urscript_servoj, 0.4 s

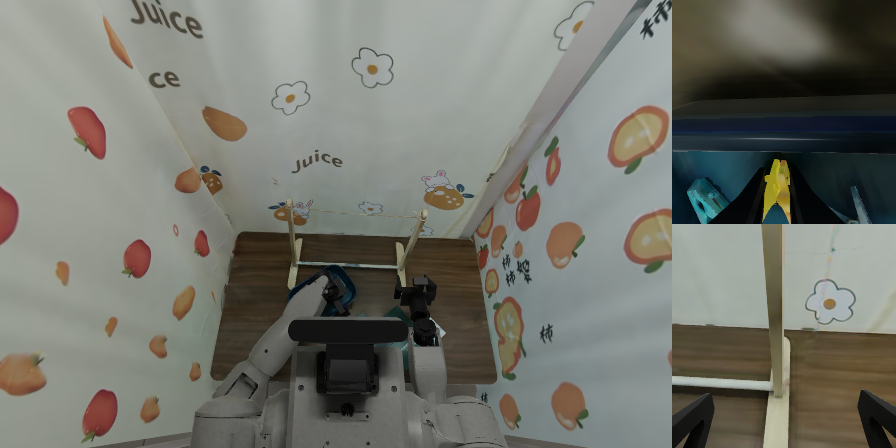R joints 31 -4 -2 126 -3 -26 1, 450 -234 159, 94 2 -34, 3 -100 1, 89. L joints 4 18 -35 -104 -70 -23 88, 423 37 18, 8 -13 -99, -50 86 -15, 16. Camera 45 13 1304, 47 2 -88, 2 -100 -1
servoj([0.5331, -0.0640, -0.0305, 2.1965, -0.0565, -0.4453, 0.0111]) # right
rq_move(3) # right
servoj([0.0748, 0.3213, -0.6114, -1.8225, -1.2255, -0.3937, 1.5441]) # left
rq_move(211) # left

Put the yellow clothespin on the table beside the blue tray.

rq_move(4) # right
servoj([-0.1290, 0.3639, -0.4502, -2.0770, -1.2754, -0.1950, 1.3107]) # left
rq_move(255) # left
